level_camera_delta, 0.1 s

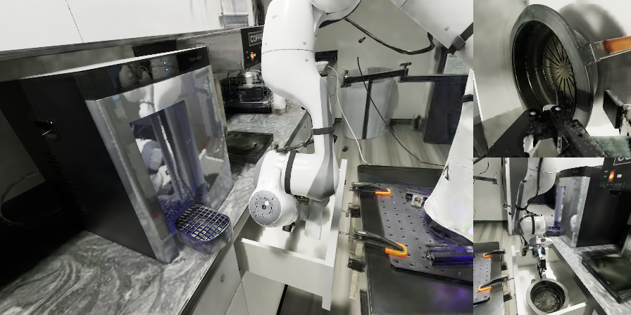R 125 542 604, 33 65 68, -30 76 -57, 44. Camera 626, -7 46 88, 99 14 0

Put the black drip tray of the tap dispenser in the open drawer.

R490458473499494499540
